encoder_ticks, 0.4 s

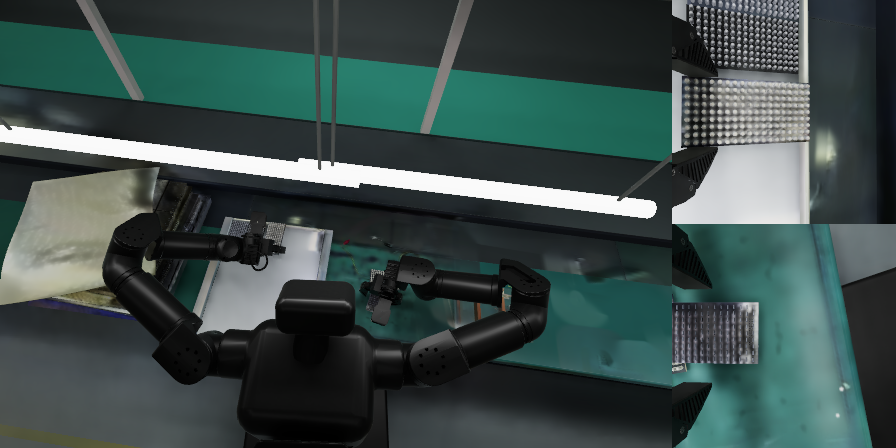R joints -98 -70 127 -139 28 4 69, 289 -197 54, 12 -1 -99, 28 96 2, 86. L joints -117 52 -147 -121 133 4 42, 459 206 48, 41 -4 -91, -9 -100 0, 67. Camera -147 -40 1260, 52 0 -86, 5 -100 2
929,1256,3493,462,2362,2093,2836,86,719,2645,380,672,3557,2091,2529,67

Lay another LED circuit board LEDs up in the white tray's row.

961,1271,3514,481,2398,2110,2807,80,763,2625,378,696,3539,2062,2514,56
